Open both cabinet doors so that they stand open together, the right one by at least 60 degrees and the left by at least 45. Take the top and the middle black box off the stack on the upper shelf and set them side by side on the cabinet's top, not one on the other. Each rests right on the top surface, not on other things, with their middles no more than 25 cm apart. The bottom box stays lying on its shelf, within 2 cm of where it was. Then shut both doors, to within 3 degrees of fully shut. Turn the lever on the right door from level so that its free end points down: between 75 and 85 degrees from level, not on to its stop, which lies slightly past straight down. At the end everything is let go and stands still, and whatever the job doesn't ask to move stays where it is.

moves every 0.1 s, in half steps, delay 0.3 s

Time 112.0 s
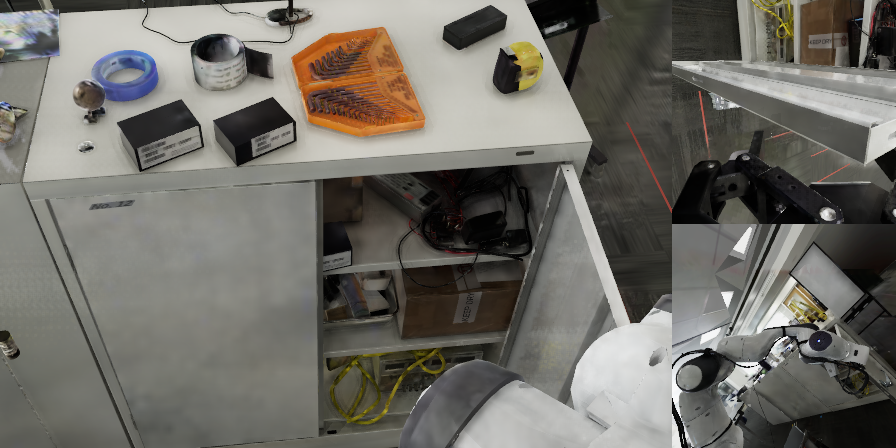C549 R607742386490580559492440580088e537618297

R467490517504486493500
R464490522503486495500
R461490527503486495500
R455490533504486493500
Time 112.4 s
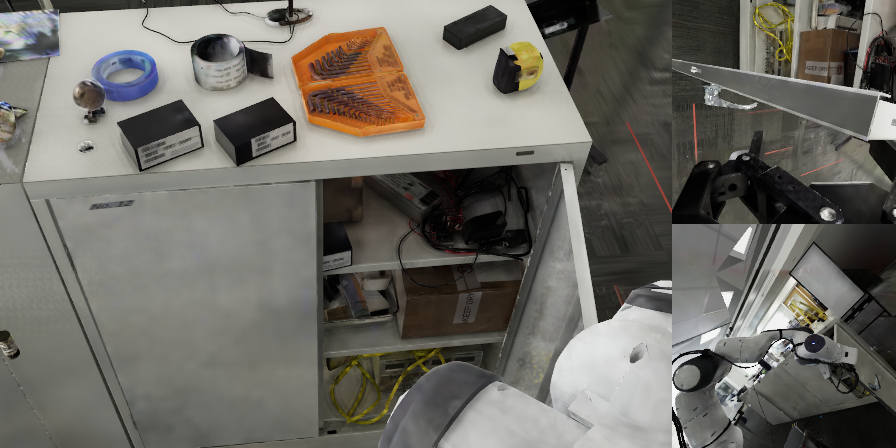C549 R595742388484580558483440578088e534616296

R472490527503490492500
R469490532503490492500
R469492537503490492500
R463492542503490492500
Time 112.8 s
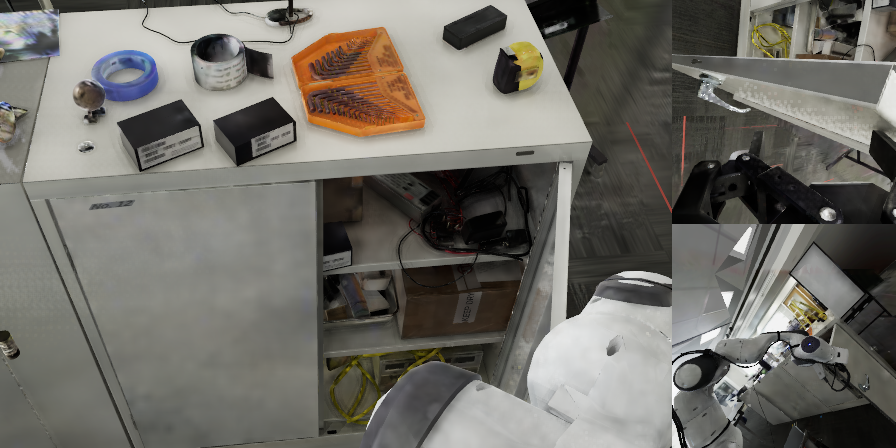C549 R584742391478579557477439576088e531615296

R480494535503494492500
R478494541503494492500
R477494547504494491500
R473494556504492491500
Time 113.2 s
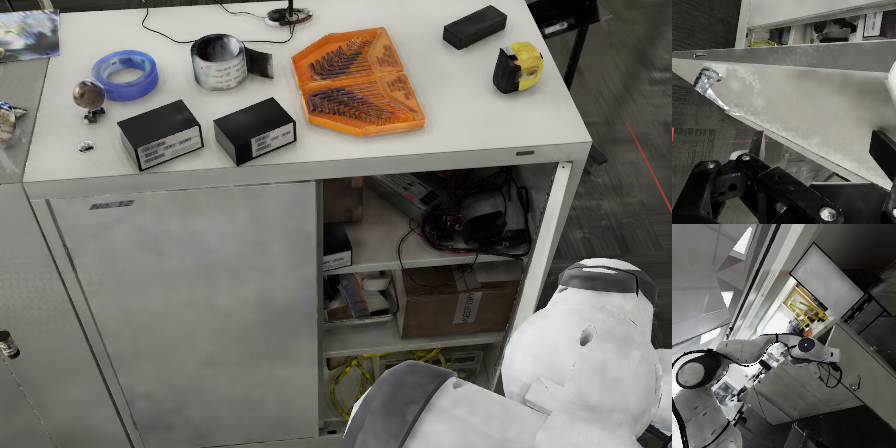C549 R572742396473579555471439574088e529615296

R490494548504496491500
R490494556505498492500
R487494563507500490500
R482494574508500491500
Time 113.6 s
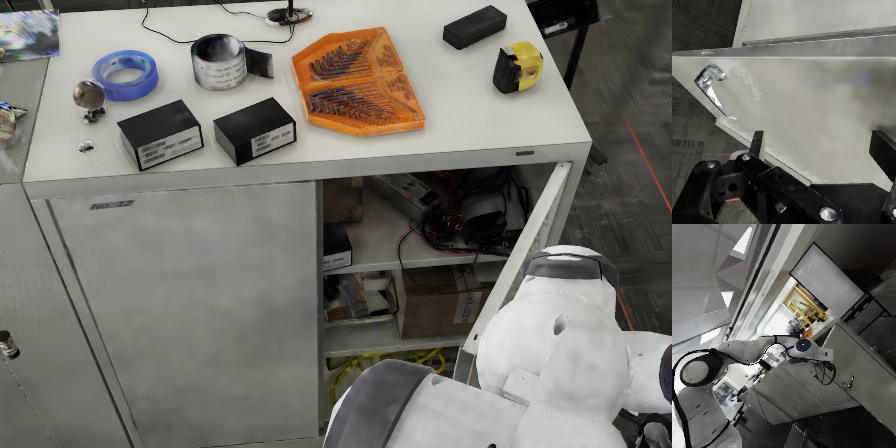C549 R561742401468578553467438571088e526615298

R497494570508504491500
R496498576509508494500
R491500583510510495500
R484504590512512496500
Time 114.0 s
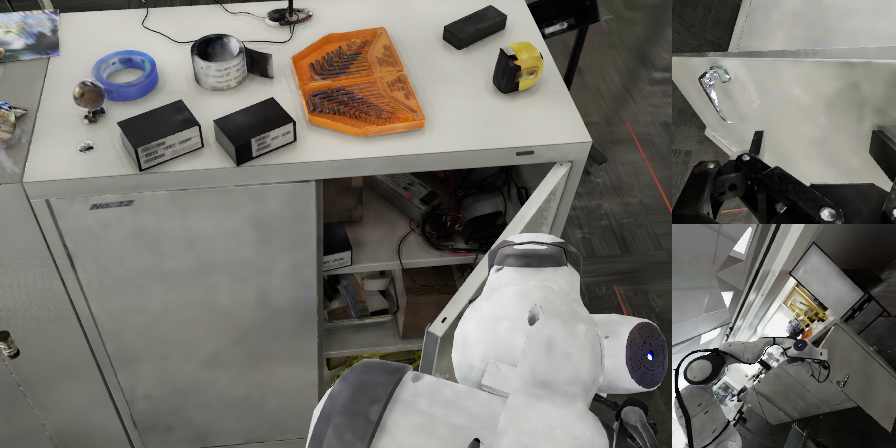C549 R551742405465578552462438568088e524615299

R500508581510512495500
R495510588510510495500
R495510595510510495500
R491510604512512496500
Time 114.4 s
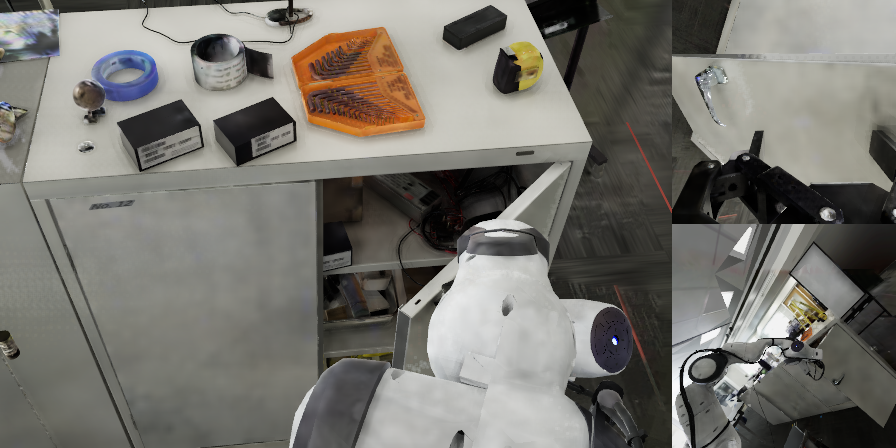C549 R543740411464576554463435567088e522615300

R506510590510512495500
R504512596510512495500
R503512602510512495500
R501510608512512496500
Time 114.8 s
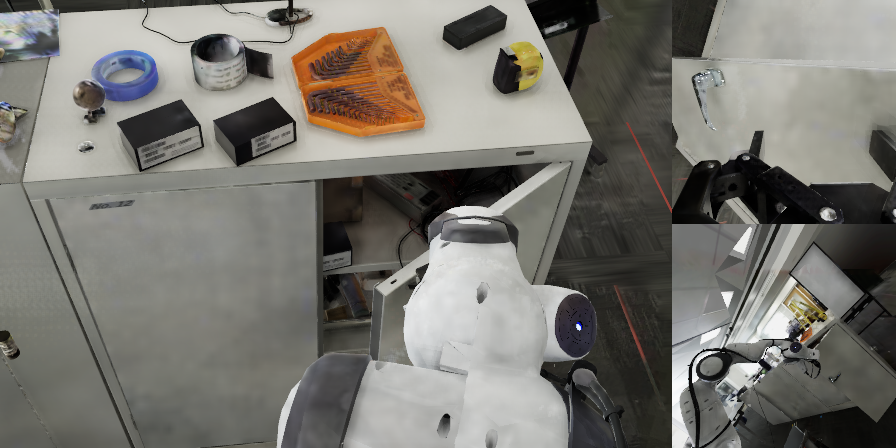C549 R533740419462574556464433564088e520617304

R498512616511512498500
R497514622511512498500
R504514615511512498500
R505514620510514499500
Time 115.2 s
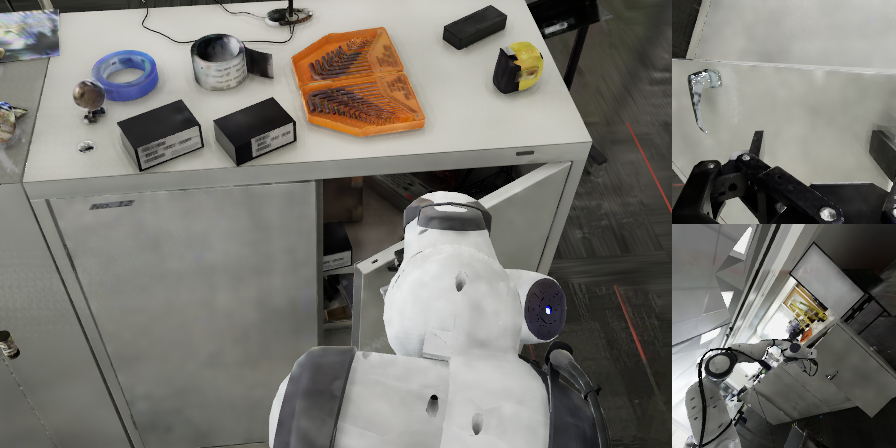C549 R525740428461572558464430562088e519620308

R505514623508514498500
R519514603508516498500
R518516607507516497500
R515516608507516497500
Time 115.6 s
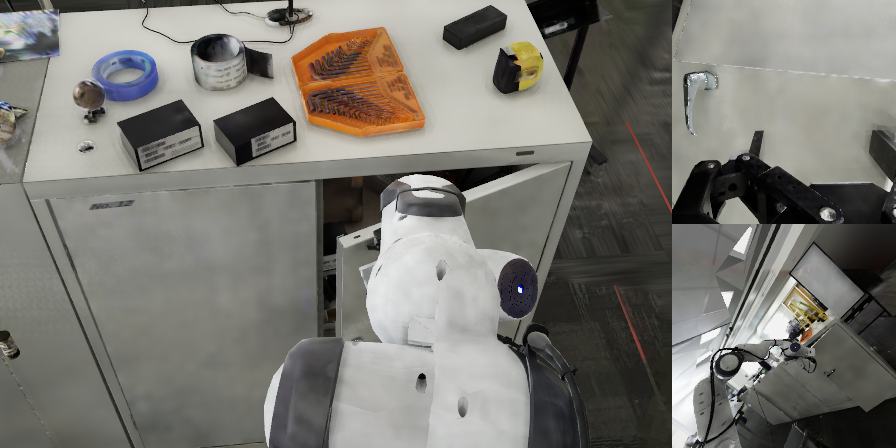C549 R518740438460569560464428559088e517625313

R524514595507514497500
R524516595507514497500
R529518591505514496500
R535518582505514496500
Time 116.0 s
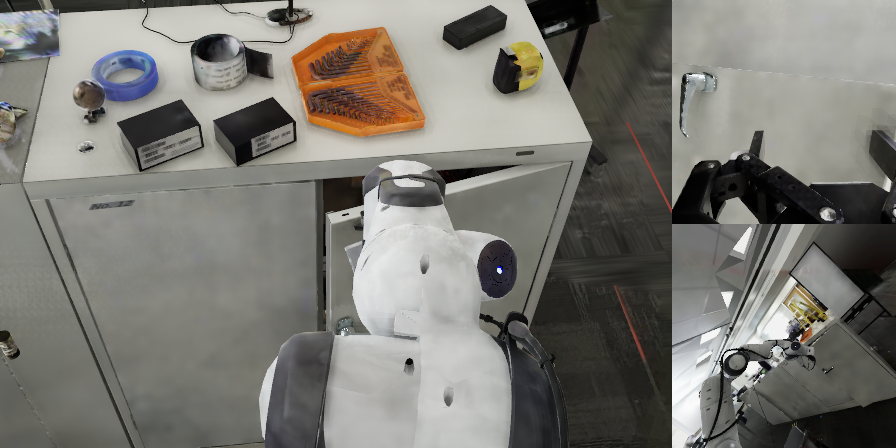C549 R513740448459567562466426558088e516630318

R535518578505514496500
R536518573505512496500
R538516566503512495500
R539516561503512495500
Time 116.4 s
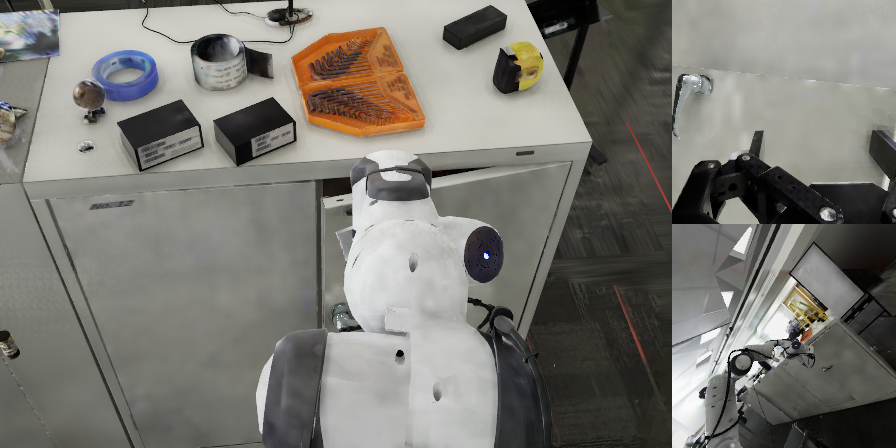C549 R510740455459566563467425557088e515634322

R540516560503512495500
R539516557503514495500
R540516555503514495500
R540516555503512495500
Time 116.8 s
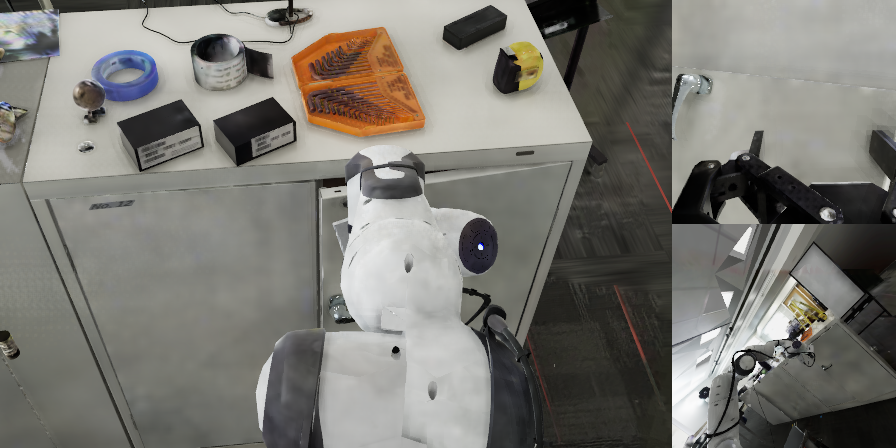C549 R509740460458565564467424556088e515637324

R540516555503512495500
R543516552503512495500
R543516545503512495500
R544516538502512494500
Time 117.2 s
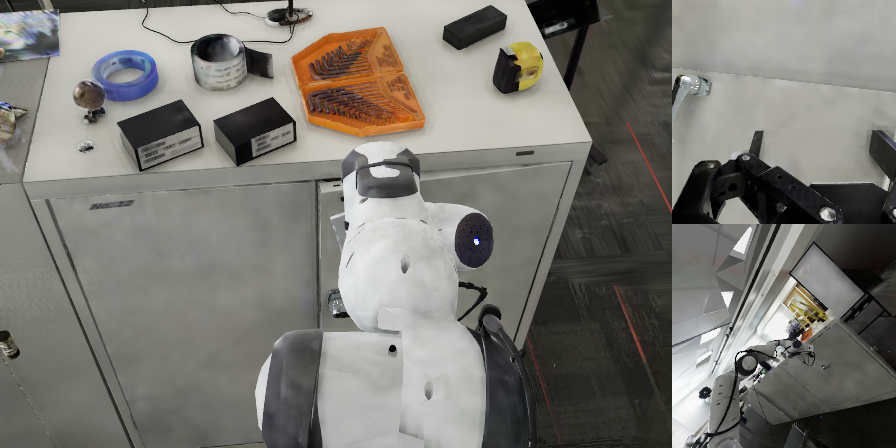C549 R508740463458564564468423556088e514639326

R546516535502512494500
R546514532502512494500
R546514532502512494500
R538512530503510495500
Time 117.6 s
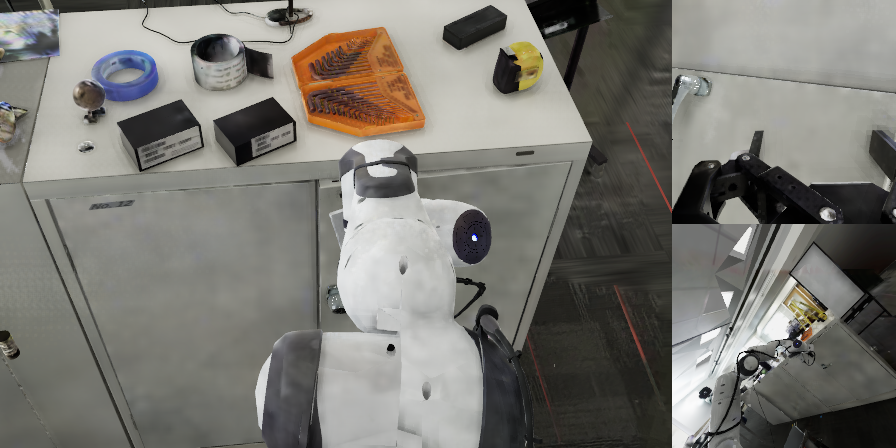C549 R508740465458564564468423556088e514641327

R526504526502506497500
R513496520
R505488515
R500488507
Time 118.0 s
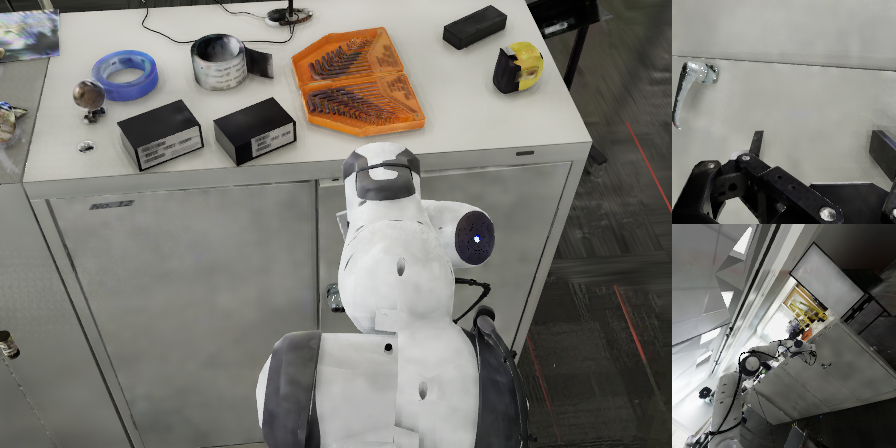C549 R512743466462565566469424557088e514643328

R497492501
R499498494
R499498494
R499498494
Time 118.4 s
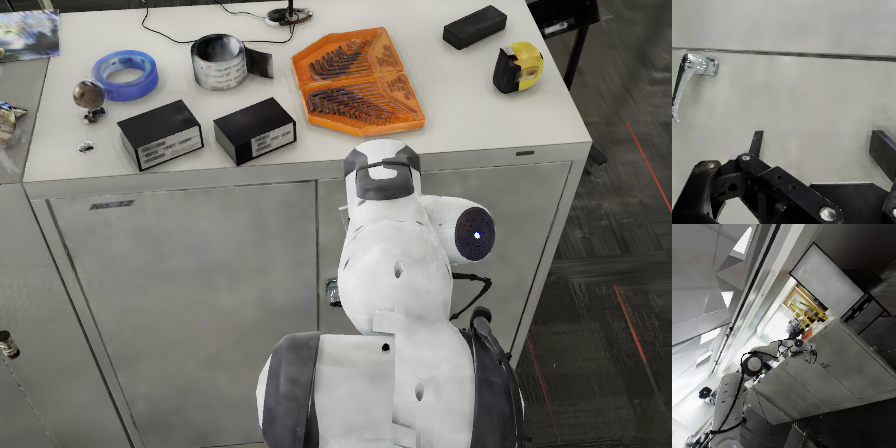C549 R513742469463565567469424557088e514646329

R498508492501500503500e504498498
R499534483500498507500e508506503
R499572468501498513500e519520508
R499614454501496520500e529536514
R501644441504496527500e541552517
R502656435511498531500e553562518
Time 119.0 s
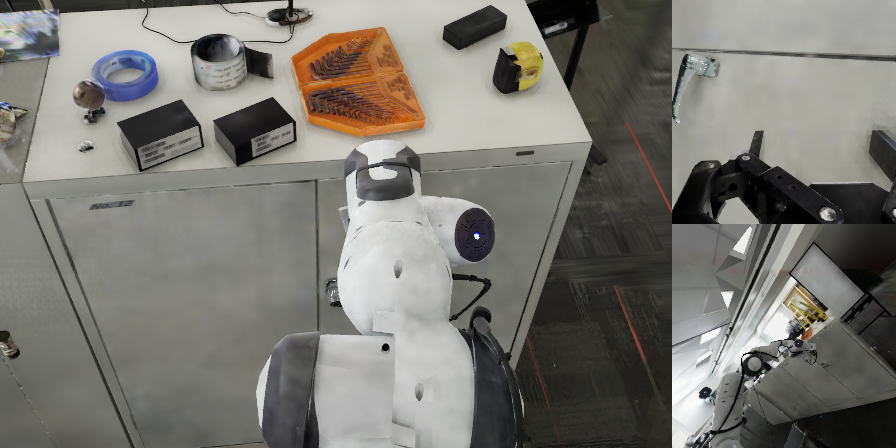C549 R514744469463564567470424557088e514647330

R507652438520502532500e561568516
R511638443525510531500e563570513
R520620451530516527500e564570508
R526598460532522521500e560564503
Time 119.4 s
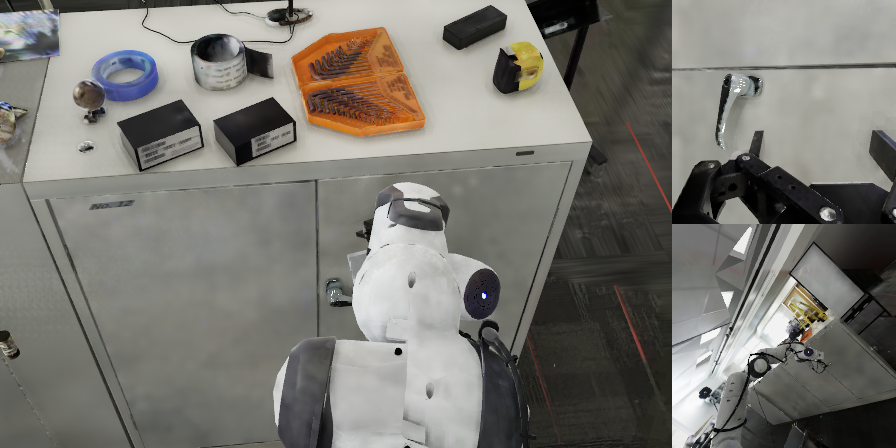C549 R514765461457560567479421557088e518654332

R531576468532524514500e553556499
R530554476528522509500e544542498
R524528485521516504500e534526496
R515504495515510503500e523510494
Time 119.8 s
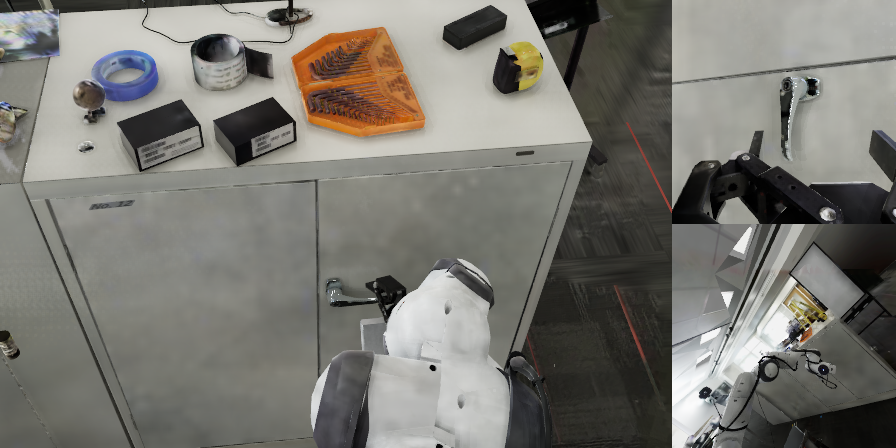C549 R517787453457548577494414550088e525665334

R506486502513506502500
R503476507512504500500
R501476506511504502500
R504478505509504501500
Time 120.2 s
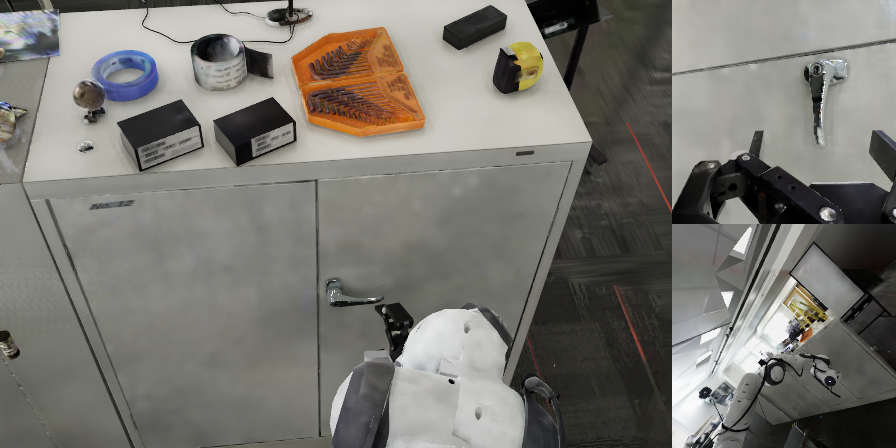C549 R521795450461542582499411545088e529671335

R505478503509504501500
R506482502509504501500
R504486498
R502492494
